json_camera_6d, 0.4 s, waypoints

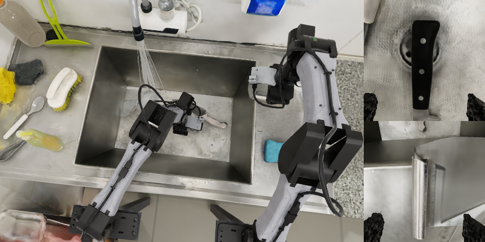R 292 -93 757, 0 27 96, 19 -95 26, 71. L 17 14 1135, 22 21 95, -20 97 -17, 81. Camera 1153, 0 -25 -97
{"right": {"position": [0.292, -0.093, 0.757], "rotation": [-0.983, -0.181, 0.045, 0.186, -0.947, 0.262], "gripper": 0.071}, "left": {"position": [0.017, 0.014, 1.135], "rotation": [0.955, 0.156, -0.252, -0.202, 0.965, -0.166], "gripper": 0.081}}

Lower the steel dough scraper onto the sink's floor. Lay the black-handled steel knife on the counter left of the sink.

{"right": {"position": [0.298, -0.079, 0.800], "rotation": [-0.982, -0.185, 0.043, 0.190, -0.947, 0.259], "gripper": 0.072}, "left": {"position": [0.024, 0.024, 1.168], "rotation": [0.951, 0.172, -0.256, -0.219, 0.961, -0.167], "gripper": 0.082}}
